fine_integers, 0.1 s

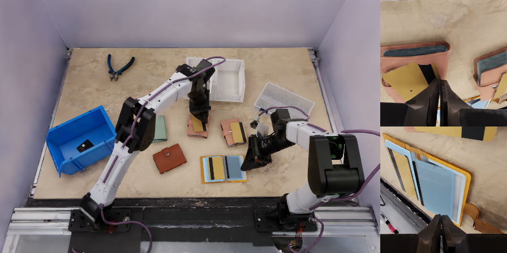R 181 -183 35, -5 66 -75, 4 -75 -66, 0. L 372 -49 36, 3 -29 -96, -4 -96 29, 0. Camera -162 10 959, 48 0 -88, 0 -100 0
18098,-18285,3463,-24193,-638,407,0,37218,-4866,3619,28452,-527,561,0

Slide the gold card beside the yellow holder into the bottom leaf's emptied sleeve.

18098,-18285,3463,-24183,-639,411,0,37182,-5751,3428,28636,-471,1060,0
